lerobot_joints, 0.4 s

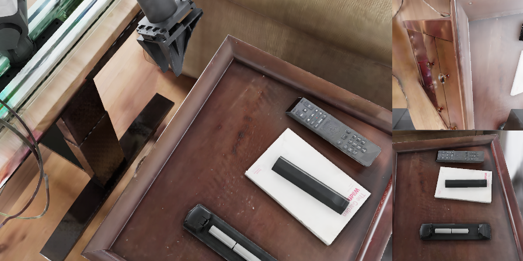R joints 44 89 40 -20 24 -45, 265 118 315, 52 -6 -85, 85 -8 52, 35. Camera 540 -226 1025, -22 34 -92, 85 53 0
{"j1.pos": 43.6, "j2.pos": 89.2, "j3.pos": 40.4, "j4.pos": -19.6, "j5.pos": 23.9, "j6.pos": -45.5, "grip.pos": 47}

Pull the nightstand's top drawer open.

{"j1.pos": 47.7, "j2.pos": 99.2, "j3.pos": 33.9, "j4.pos": -7.6, "j5.pos": 28.3, "j6.pos": -46.1, "grip.pos": 49}
